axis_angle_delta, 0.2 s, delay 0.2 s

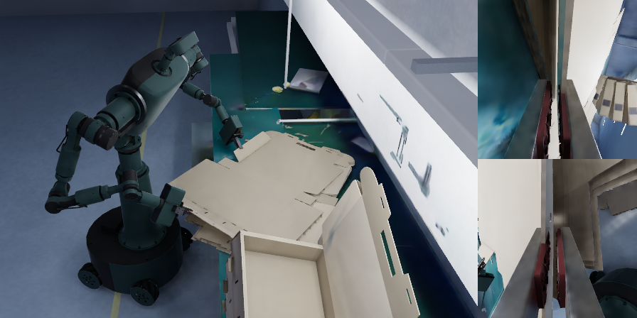R 257 -251 85, 49 60 -63, -21 -62 -76, 4. L 273 304 53, 66 -57 -49, 49 -16 85, 4. Camera 910 -1477 1277, -28 78 -56, 94 34 0

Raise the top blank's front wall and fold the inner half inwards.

right position: 0.5 1.2 1.9; rotation: -0.95 0.31 0.05 8.5; gripper: 0.0
left position: 0.0 0.0 0.0; gripper: 0.0
